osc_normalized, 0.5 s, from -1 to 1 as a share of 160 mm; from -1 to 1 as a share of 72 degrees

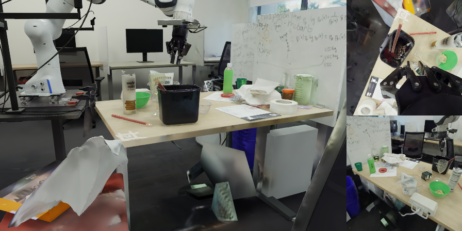R 648 -284 271, -17 -10 -98, -67 74 4, 33. Camera 451 -1581 382, 14 95 -27, 99 -14 0

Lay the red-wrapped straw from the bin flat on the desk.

[-0.339, -0.609, -0.122, -0.039, 0.017, -0.230, 0.29]
